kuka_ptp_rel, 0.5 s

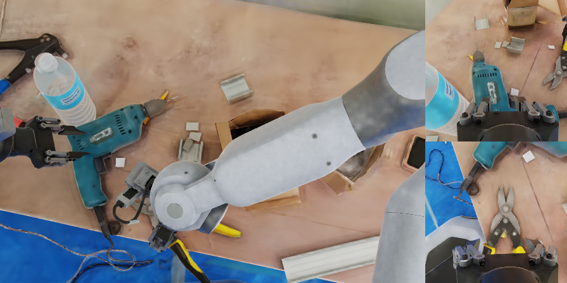R joints -143 -72 89 121 140 -31 44, 273 29 55, 5 14 -99, 81 -58 -4, 81. L joints 43 -28 -6 -106 -13 27 63, 436 190 104, 19 -58 -79, -98 -18 -10, 41. Camera 117 -39 992, 32 -3 -95, -8 -100 0

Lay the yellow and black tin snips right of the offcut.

R: PTP_REL {A1 -0.99, A2 -2.32, A3 -0.72, A4 -2.33, A5 0.88, A6 1.12, A7 0.86}
R: GRIP(81.5)
L: PTP_REL {A1 -16.99, A2 -5.86, A3 6.69, A4 25.11, A5 7.65, A6 -9.33, A7 15.20}
L: GRIP(40.1)
